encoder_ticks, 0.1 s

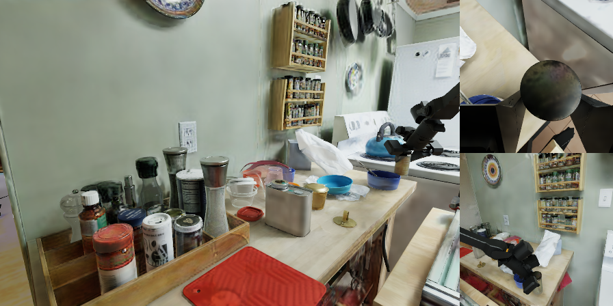R joints -55 99 67 -24 -7 -10, 268 -344 94, 43 -39 -81, -67 -74 0, 41. Camera 41 759 316, 74 -64 -21, -65 -76 -1
1422,3169,2811,1780,1963,1929,41

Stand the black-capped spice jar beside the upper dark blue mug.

1422,3179,2792,1809,1965,1929,0
